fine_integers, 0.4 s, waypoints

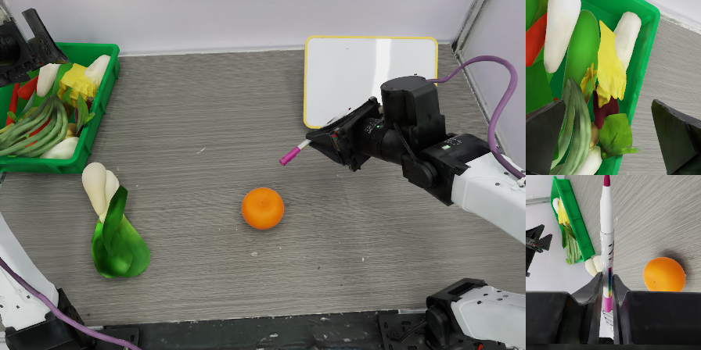R 299 -113 186, 70 46 -54, -38 -40 -84, 9. L 538 429 166, 78 -5 -62, 18 -93 31, 88. Camera -120 -3 723, 54 -2 -84, -5 -100 -1
29944,-11335,18572,-20073,9271,-6379,884,53801,42868,16554,26217,4417,12479,8848

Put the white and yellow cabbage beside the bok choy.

31153,-11194,19572,-18499,10043,-6480,0,55779,42371,16754,26007,4319,12364,8876
